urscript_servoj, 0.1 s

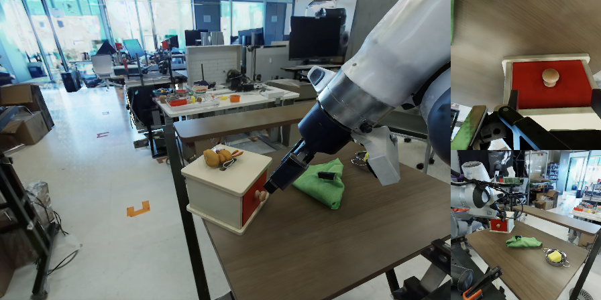R joints 10 40 5 -130 -26 201 4, 572 238 107, 42 31 -86, -58 81 1, 81. Camera 269 454 353, 84 -30 -45, -35 -93 -3
servoj([0.1733, 0.6933, 0.0788, -2.2682, -0.4547, 3.5004, 0.0687])
rq_move(24)

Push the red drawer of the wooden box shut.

servoj([0.1410, 0.5756, 0.0925, -2.3850, -0.4866, 3.4786, 0.0591])
rq_move(1)
